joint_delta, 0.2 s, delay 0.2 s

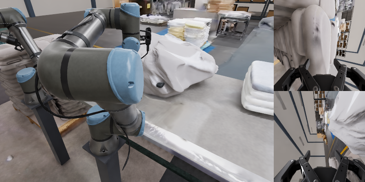R joints -60 -58 -114 -188 266 -90, 430 -239 489, 85 53 0, 0 0 -100, 88. L joints 4 -121 -75 -108 39 40, 306 957 226, 82 -29 -50, 48 -14 87, 87. Camera -343 -806 685, 68 49 -54, 58 -82 -1

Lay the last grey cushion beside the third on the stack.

L512503531459507513501
